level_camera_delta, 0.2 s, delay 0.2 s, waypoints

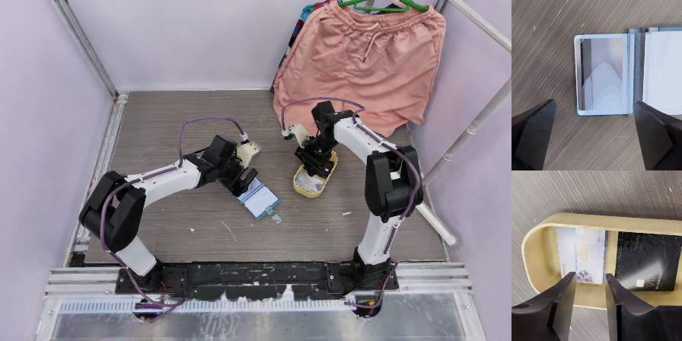R 171 882 509, -35 94 6, 49 12 86, 30. L -70 887 473, 46 80 39, 65 0 -76, 74. Camera 949, -1 87 50, 100 2 0

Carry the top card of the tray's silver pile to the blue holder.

R499500500500500500501 L503491503502500498499
